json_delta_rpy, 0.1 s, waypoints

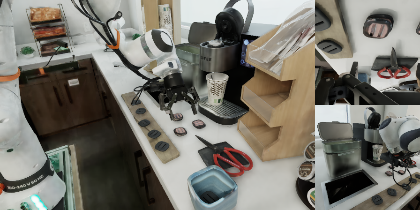R 517 -27 75, -8 -65 -75, 100 -9 -3, 84. Camera 206 -551 478, 32 81 -49, 91 -42 -9

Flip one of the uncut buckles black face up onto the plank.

{"arm": {"position": {"x": 23.7, "y": 88.2, "z": -14.3}, "rotation": {"roll": -7.6, "pitch": -0.2, "yaw": -3.4}}}
